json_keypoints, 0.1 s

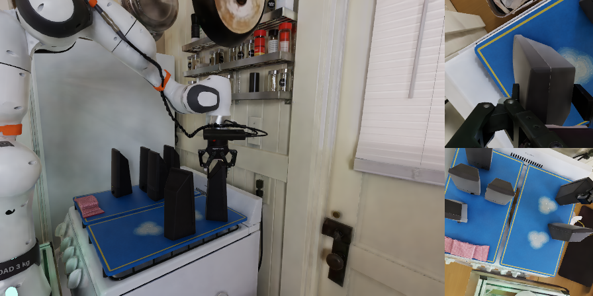R 576 -20 201, 0 1 -100, -86 51 0, 60. Camera 72 -646 444, 63 75 -17, 77 -64 3
{"arm": {"points": [575.7, -20.7, 321.5, 610.0, -40.3, 201.4, 541.4, 0.5, 201.6]}}

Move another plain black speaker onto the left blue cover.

{"arm": {"points": [584.4, -21.8, 350.4, 601.5, -31.3, 230.4, 567.4, -11.0, 230.5]}}
